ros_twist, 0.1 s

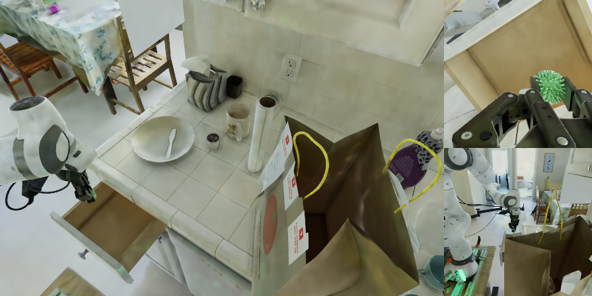R 310 298 16, -2 -9 -100, 54 84 -9, 29. Camera 138 -263 756, 55 33 -76, 52 -85 1

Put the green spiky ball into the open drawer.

twist: {linear: {x: 0.013, y: -0.002, z: -0.208}, angular: {x: -0.01, y: -0.02, z: 0.03}}
gripper: {position: 0.000}
